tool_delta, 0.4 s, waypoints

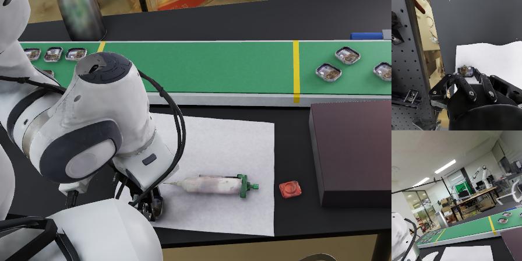R -159 730 447, 0 100 0, 12 0 99, 46. Camera 748, -8 76 64, 99 11 0

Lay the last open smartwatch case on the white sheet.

R500500500500500500515
